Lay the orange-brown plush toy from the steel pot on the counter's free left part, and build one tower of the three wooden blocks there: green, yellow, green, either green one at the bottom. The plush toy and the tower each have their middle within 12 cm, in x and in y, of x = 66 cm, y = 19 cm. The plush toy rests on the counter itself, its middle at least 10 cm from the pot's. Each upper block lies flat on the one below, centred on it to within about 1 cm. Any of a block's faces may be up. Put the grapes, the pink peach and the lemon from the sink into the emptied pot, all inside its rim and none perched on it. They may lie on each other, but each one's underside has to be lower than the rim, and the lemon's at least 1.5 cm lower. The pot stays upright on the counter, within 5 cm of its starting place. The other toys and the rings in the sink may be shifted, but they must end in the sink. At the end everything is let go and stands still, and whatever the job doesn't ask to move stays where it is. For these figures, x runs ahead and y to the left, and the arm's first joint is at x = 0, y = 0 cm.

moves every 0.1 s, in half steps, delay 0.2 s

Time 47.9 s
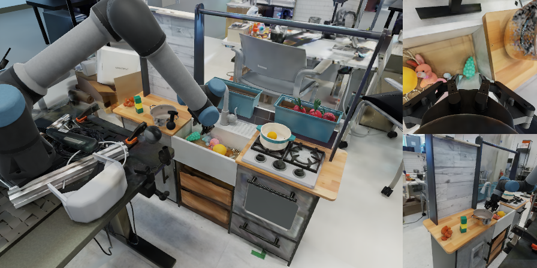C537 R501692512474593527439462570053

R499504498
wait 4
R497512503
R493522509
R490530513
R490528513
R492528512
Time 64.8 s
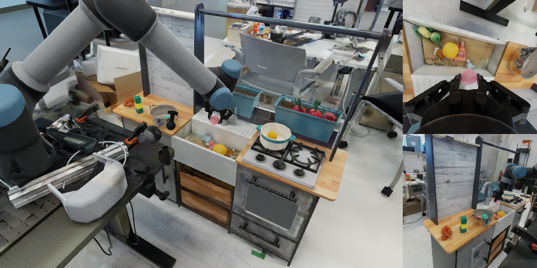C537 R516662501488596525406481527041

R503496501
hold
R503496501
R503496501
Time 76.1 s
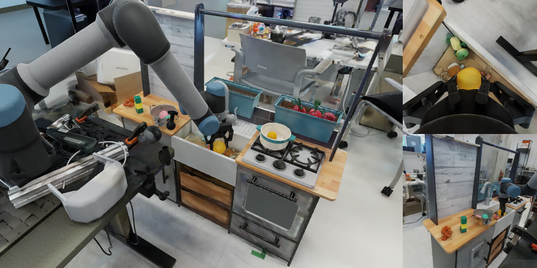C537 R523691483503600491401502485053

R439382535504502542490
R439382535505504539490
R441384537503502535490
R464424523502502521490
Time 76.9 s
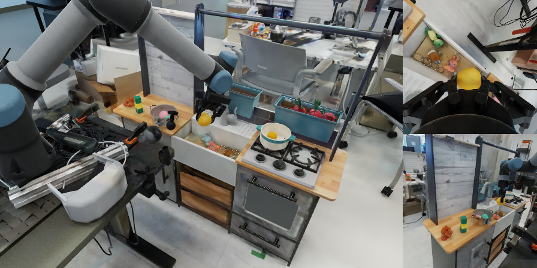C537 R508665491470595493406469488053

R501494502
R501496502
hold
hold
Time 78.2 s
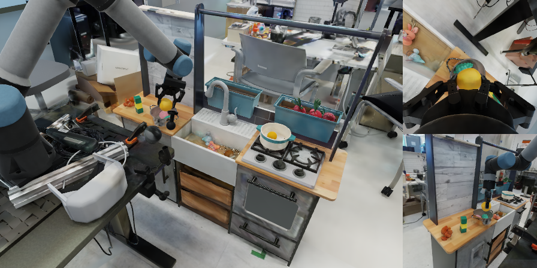C537 R457661518470595493406470487053

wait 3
R497512497
R494524496500502500490
R490532496
R490532496
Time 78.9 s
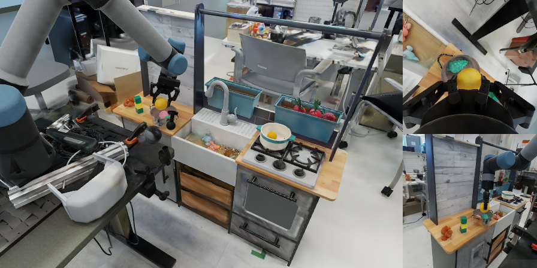C537 R456663518470595494405470488053

R488532496
R490532496
R488532498
R490528497
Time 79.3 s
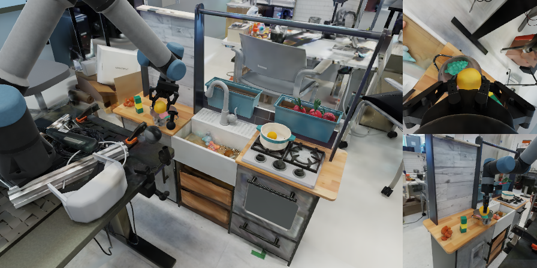C537 R455667517471595494405470488053

R490526497
R491522495
R490520497
R492514497500502500519
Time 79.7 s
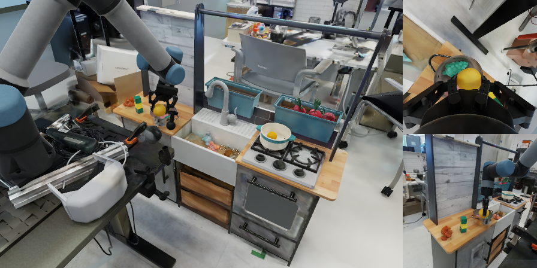C537 R454671517471595494405470488053

R495510498500502500519
R497506497500500500519
R497504499499500503512
R497504499
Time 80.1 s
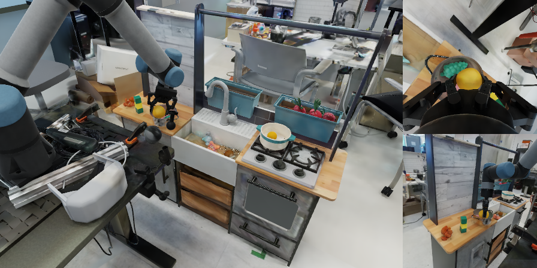C537 R453672517471595494405470489071

hold
hold
hold
hold
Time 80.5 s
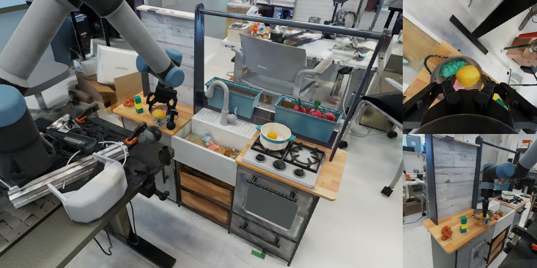C537 R453673517470595494405469489071

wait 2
R509476501
R516452502
R508410493501500497514
R495388483501500497514
R475382458501500497512
R466392443
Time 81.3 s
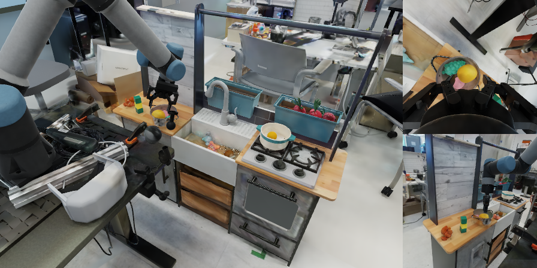C537 R453660516470595494405470489084

R474434457
R491468482
hold
hold
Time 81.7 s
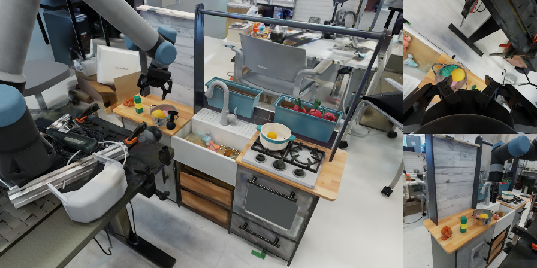C537 R449647509470595494405470489085

hold
hold
hold
hold
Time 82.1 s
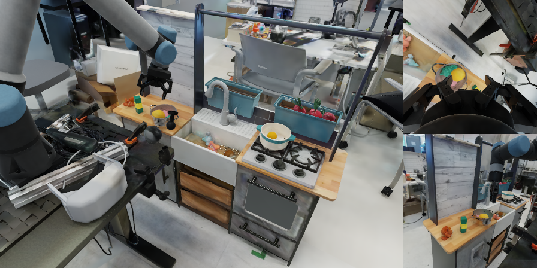C537 R449647509471595494405470489085

hold
hold
hold
hold
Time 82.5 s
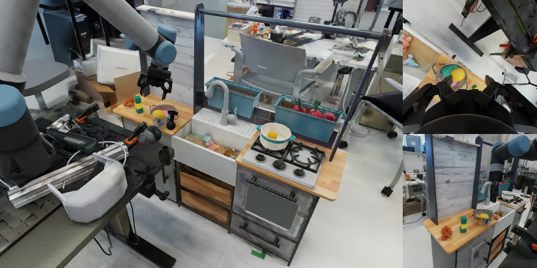C537 R449647509471595494405470489085

hold
hold
hold
hold
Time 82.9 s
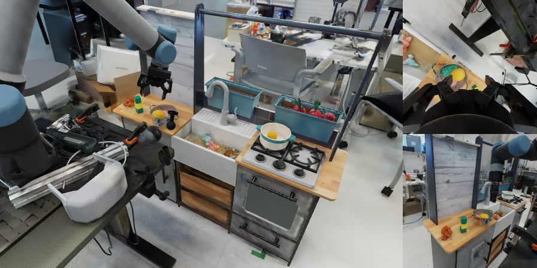C537 R449647509471595494405470489085

done
